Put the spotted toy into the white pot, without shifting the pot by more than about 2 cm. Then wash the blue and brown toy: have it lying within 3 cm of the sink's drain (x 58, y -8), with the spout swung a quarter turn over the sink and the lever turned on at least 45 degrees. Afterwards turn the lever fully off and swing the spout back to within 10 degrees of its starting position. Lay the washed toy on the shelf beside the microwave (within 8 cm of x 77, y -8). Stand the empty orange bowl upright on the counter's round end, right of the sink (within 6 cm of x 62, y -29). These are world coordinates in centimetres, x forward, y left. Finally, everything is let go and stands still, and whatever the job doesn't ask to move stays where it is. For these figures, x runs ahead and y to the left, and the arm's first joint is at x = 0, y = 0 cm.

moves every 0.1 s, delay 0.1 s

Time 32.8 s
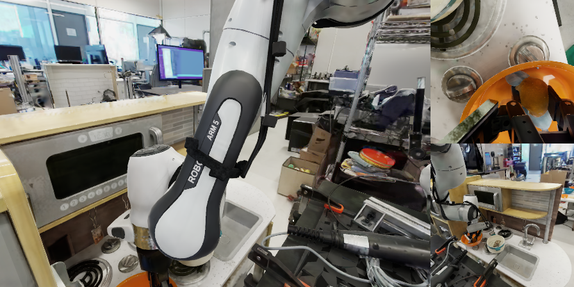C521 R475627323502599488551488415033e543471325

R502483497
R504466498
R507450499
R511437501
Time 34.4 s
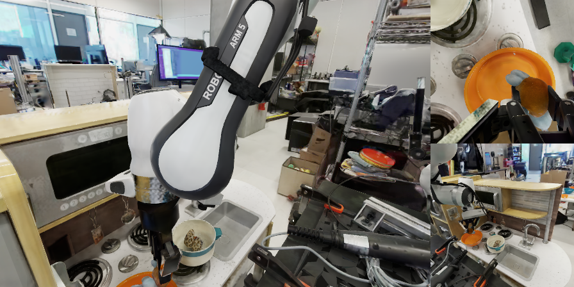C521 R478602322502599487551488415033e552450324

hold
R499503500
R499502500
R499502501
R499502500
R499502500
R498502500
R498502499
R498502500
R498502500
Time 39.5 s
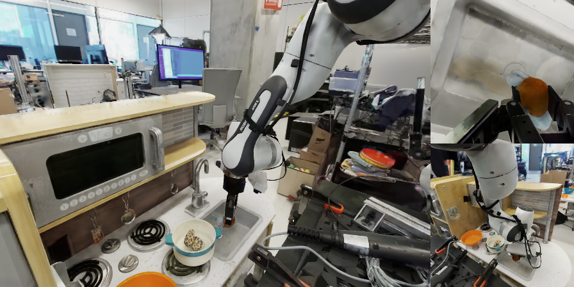C521 R518633394494599488479487403033e571476355

R495539506
R495534507
R495526507
R495520507
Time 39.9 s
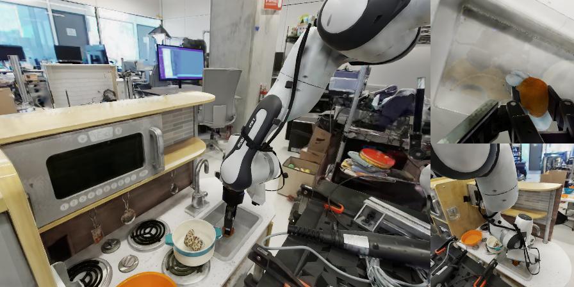C521 R518643394494599488478487403033e570485355

R495515507
R496511506
R497509506
R498507505
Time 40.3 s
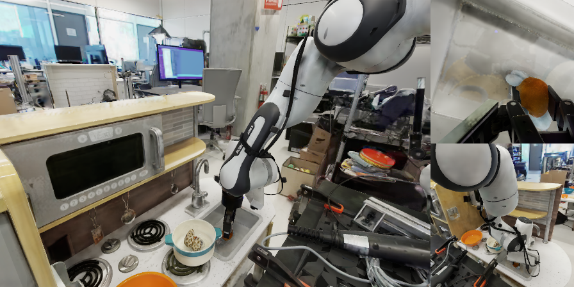C521 R517647395493599488478487403033e569489355

R498505505501499501522
R498504504501499501522
R498504504501499501522
R499504503501499500516
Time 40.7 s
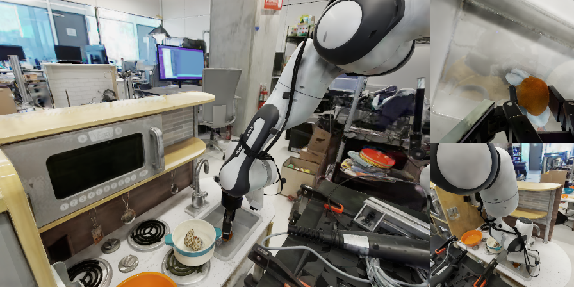C521 R517647395493599488478487403047e569491355

R499503502501499500507
R500502501
hold
hold
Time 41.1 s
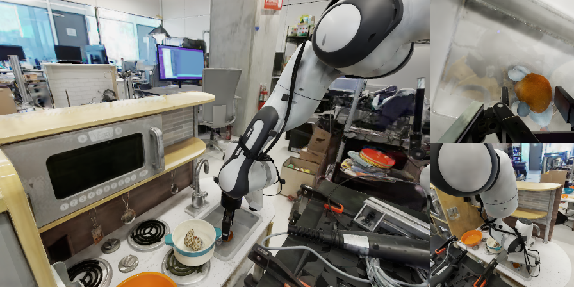C521 R516648396493599489478488403055e569492355

hold
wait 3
R501481501
R502463502
R503445502
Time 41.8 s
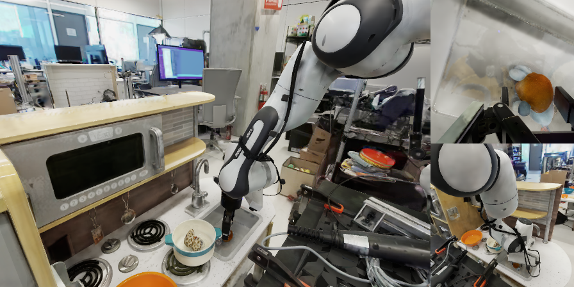C521 R516648397493599490478488403055e569490355

R505431499
R508424494
R511422489497501499500
R512441485496501499500
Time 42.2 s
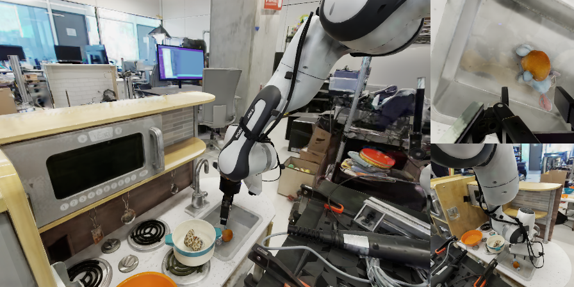C521 R514630401491599493480492402055e570478354

R512461482495501498500
R512479482495501498500
R510490483495502499500
R507493485496502499500
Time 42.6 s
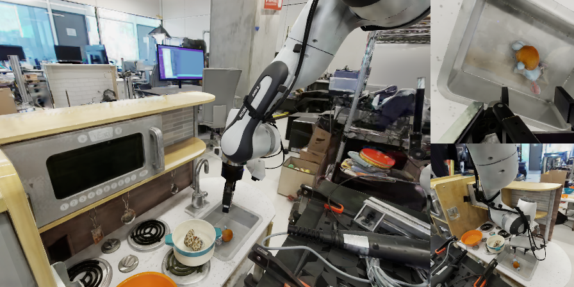C521 R516622400492599492480491402055e572469353

R506493487496502499500
R504492491497502500500
R502492494
R501493497
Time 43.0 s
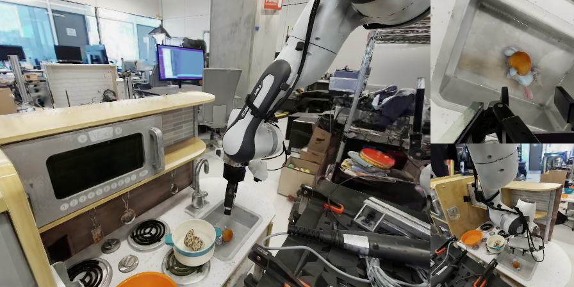C521 R517622397492599489479488403055e573467353

R501496499
hold
R499502500
R499503501
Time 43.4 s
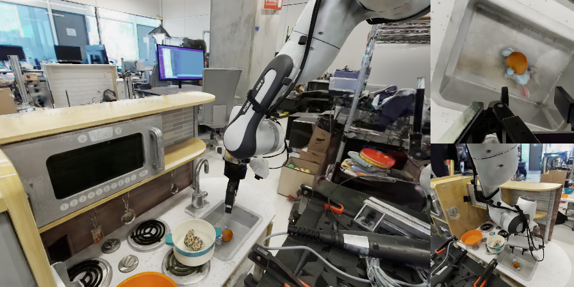C521 R517620397492599489478487403055e574466353

R499503501
R499503501
R499503501
R499503501
R499503501
R499503501
R500503502e498503500
R503504505499500499500e498505500
R508506508e498506501
R514508513497499499500e497509502
R519510518495498499500e497511502
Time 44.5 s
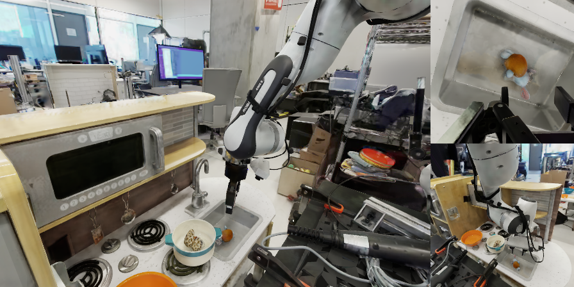C521 R519621397492599488476486404055e574466354

R522511521494497500500e497514503
R522511523493496502500e497516503
R520510524493495504500e496518504
R516509524492495507500e496520504
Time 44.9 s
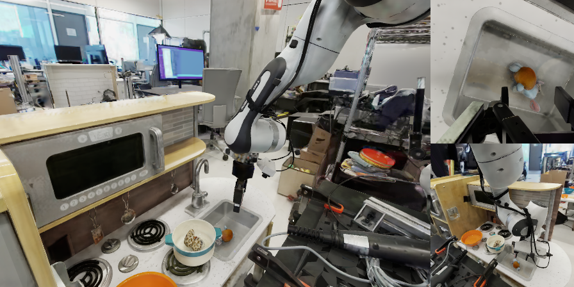C521 R527623402491598480476478405055e574469354

R511507525493494510500e496521504
R505505526494494514500e496523504
R498502528496493517500e496524504
R491499531498492521500e496525504
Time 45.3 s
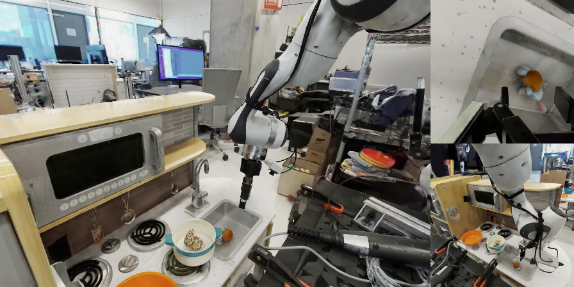C521 R530624407480594472481468407055e573473355

R484495534501491523500e497525504
R478491537504490526500e497526503
R474487539507490527500e498526503
R470483541510489528500e498525503
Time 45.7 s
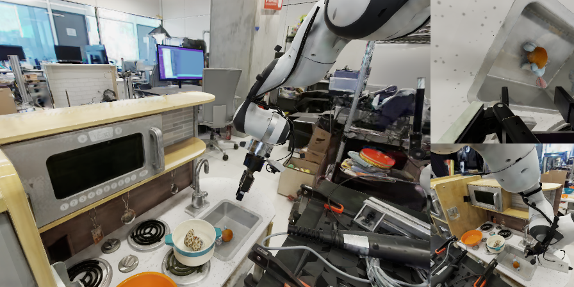C521 R524620416459586470495465406055e573477356

R468480542513489528500e499525503
R468478542515489527500e499524503
R469476541517490525500e499523502
R472476538517491523500e499521502
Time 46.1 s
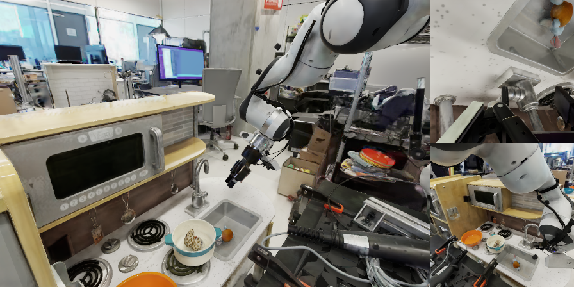C521 R514611427438574476510477403055e573482357

R475478534517491520500e500520502
R479481529515492517500e500518502
R485486523513493513500e500516502
R491492517510495508500e500513501
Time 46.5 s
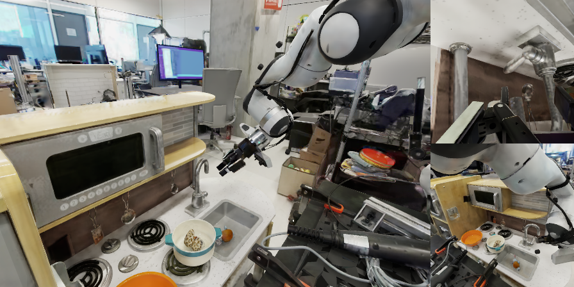C521 R506603435425563481519493402055e572484357

R497499511507496504500e500511501
R500502508505497502500
R502504506503498501500
R504504505503498500500
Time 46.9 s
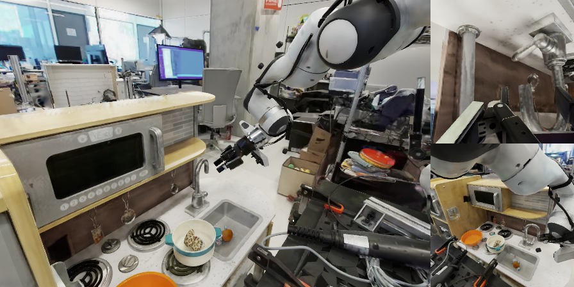C521 R504602436423561482520497402055e572486357

R504504505503498500500
R504503505503498500500
R503503504
R502503503
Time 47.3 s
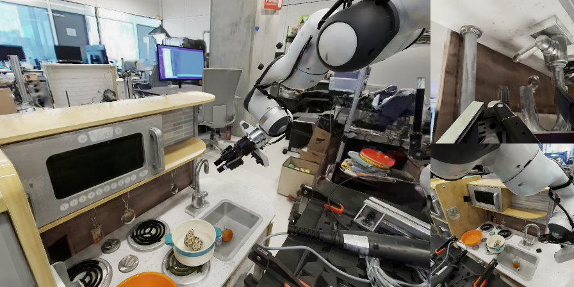C521 R505602437423562482522499402055e572487357

R501502502
hold
hold
hold
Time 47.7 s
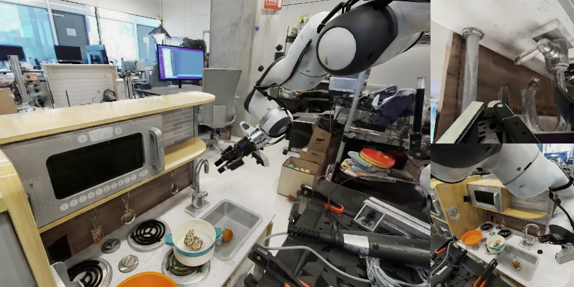C521 R505603437423562482522500403055e573488357

hold
hold
hold
R490506496499501500488
R480512492499501500488
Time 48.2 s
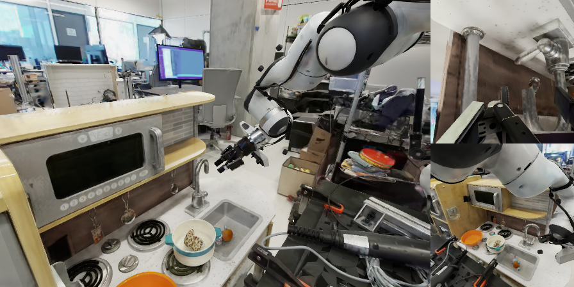C521 R505603438423562483522500403054e572488357

R470512490499501500490
R464511490
R467507495
R472504499500503498500
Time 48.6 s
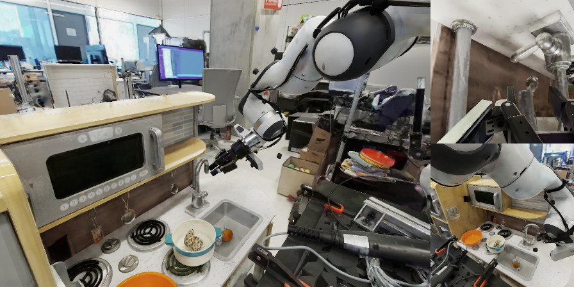C521 R498605434423561481524500403042e570490356

R483502503500503498484
R491502505500503499484
R506502499499505499486
R518503493499506499495
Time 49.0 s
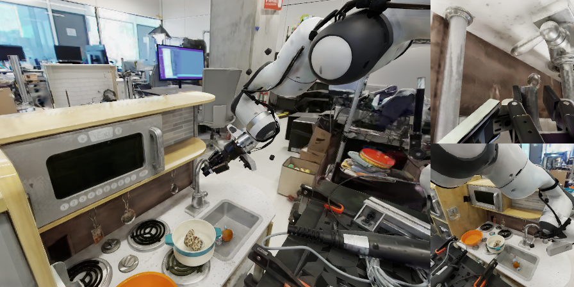C521 R492605433423561481524501403029e568491354

R525503483499507499500
R530500474500507499500
R528495466500507499500
R524491459500507499500
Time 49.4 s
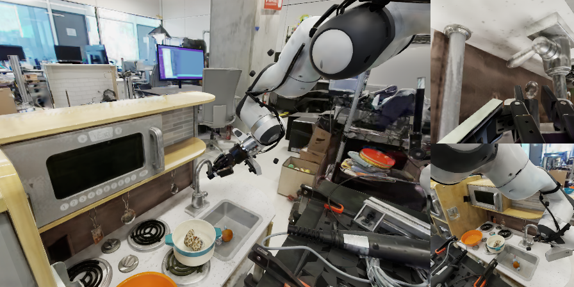C521 R499609430422561485519500402026e568487354

R517489453500507499500
R512489449499506499500
R506489445499506498500
R502490444500505498500
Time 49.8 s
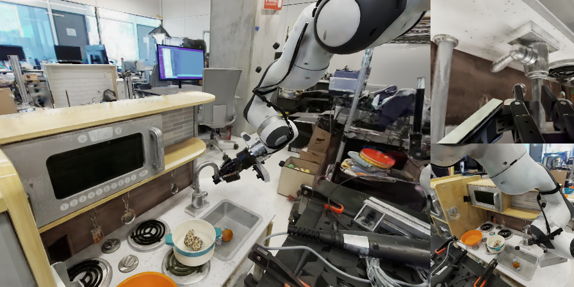C521 R503609422421560490513500401026e567479353

R499490450500504498500
R498490456500504497500
R499490466500503497500
R500490473500502498500
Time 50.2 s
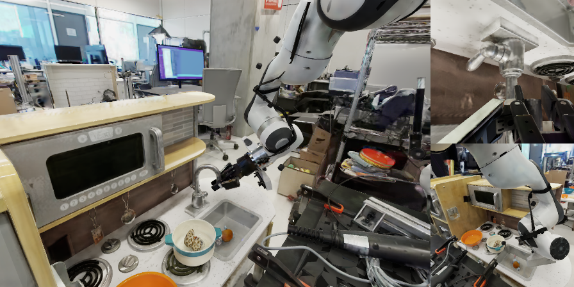C521 R502608412420560493509500400026e565472350

R501491479
R502492483e497483491
R503493485e496485491
R502494486
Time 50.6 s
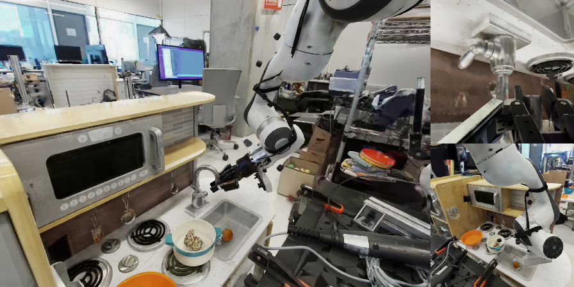C521 R501608409420560494507500400026e564470349

R502494486500500498518
R503494487500500498518
R504493488500500498516
R504493489500500498507
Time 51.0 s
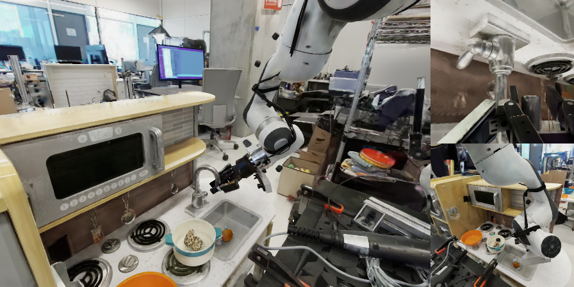C521 R501608408421561494507500400041e563469348

R504494490
R503496493
R503499495
R501501498
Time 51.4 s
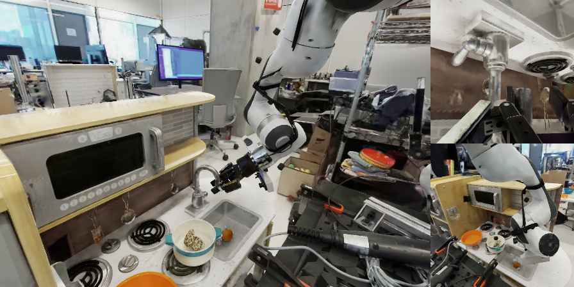C521 R501606406421561494507500400044e563467347

R501502499
R500503500
R499502501
R514502502
